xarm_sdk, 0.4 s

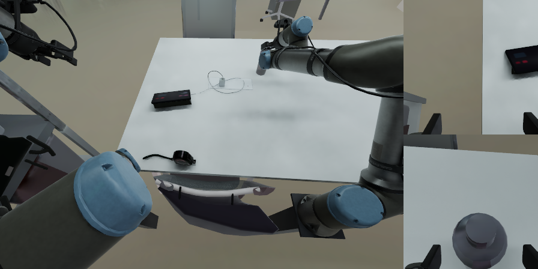R 869 -347 188, 70 8 -71, 11 -99 0, 88. L 370 501 425, 48 1 -88, 3 -100 0, 88. Camera -114 2 760, 54 4 -84, 5 -100 -2
right.set_servo_cartesian([869.3, -347.1, 187.5, 180.0, -44.8, 6.4])
right.set_gripper_position(850)
left.set_servo_cartesian([370.4, 501.3, 425.0, 179.9, -28.8, 1.6])
left.set_gripper_position(850)

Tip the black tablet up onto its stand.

right.set_servo_cartesian([865.0, -347.9, 196.6, 179.9, -44.8, 6.4])
